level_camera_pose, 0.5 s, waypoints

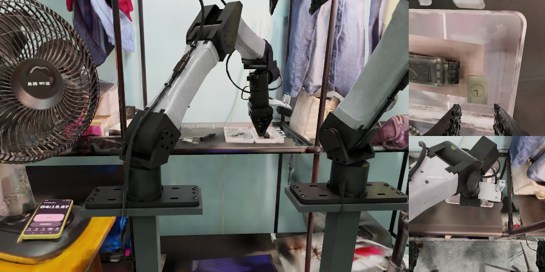R 205 -123 702, -5 72 69, 100 0 7, 94. L 185 217 885, 12 98 15, -1 15 -99, 29. Camera 251, 0 25 97, 100 0 0
R551469425495572569600500507094 L546554471512598515499515401029

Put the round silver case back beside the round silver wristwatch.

L530540471511598516498517401029
